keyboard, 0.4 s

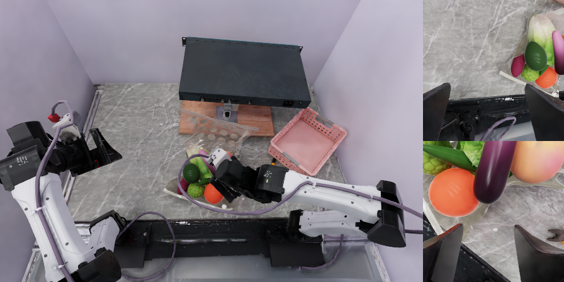R 80 718 267, -33 80 49, 67 -16 72, 61. L -301 595 291, 26 72 64, 89 -43 12, 88. Camera 855, 2 86 52, 100 -2 0

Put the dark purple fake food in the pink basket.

R> f1 w1 x1
